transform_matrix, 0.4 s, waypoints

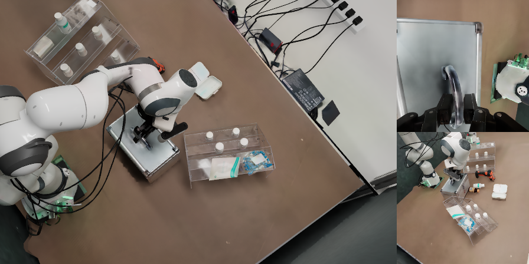R 357 -72 191, -55 8 -83, -84 -8 54, 14. Camera 299 -515 1493, 18 25 -95, 82 -58 0
matrix: 0.022 -0.836 -0.548 0.357 -0.994 -0.078 0.079 -0.072 -0.109 0.543 -0.833 0.191; gripper: 0.014

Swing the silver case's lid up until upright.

matrix: 0.047 -0.926 -0.373 0.347 -0.990 -0.092 0.103 -0.073 -0.130 0.365 -0.922 0.203; gripper: 0.000
